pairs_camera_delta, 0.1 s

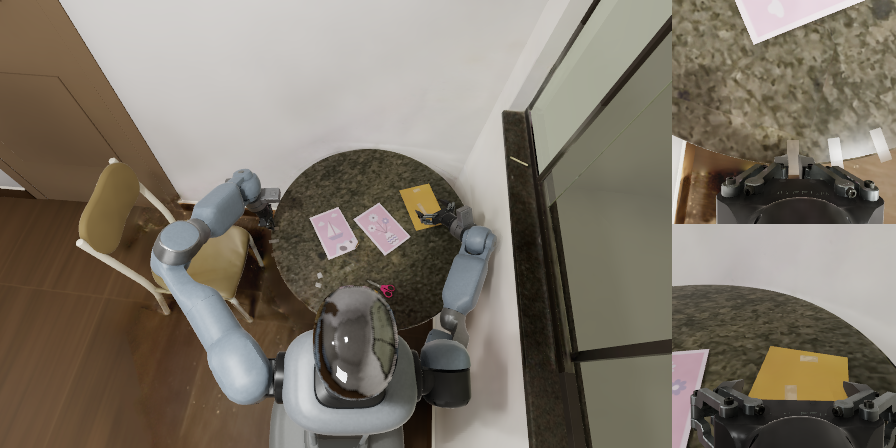R 344 -72 1532, -40 -43 81, 89 -40 23, 103. L -236 13 1515, 15 45 88, 0 89 -46, 12. Camera 1370, 2 -46 -89

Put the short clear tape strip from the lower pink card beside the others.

R: position x=+0 y=+1 z=+2 grip=-40 | L: position x=+0 y=+1 z=+2 rotation rx=-0.1 ry=+0.0 rz=+0.0 grip=-12
